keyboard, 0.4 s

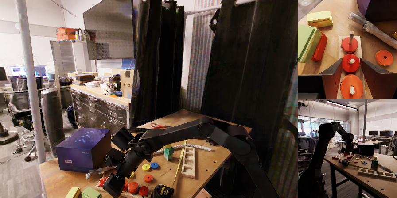R -138 449 461, -57 81 15, 27 1 96, 33. Camera 480, 0 25 97, 100 1 0

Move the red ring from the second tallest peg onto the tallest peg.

> r11 x3
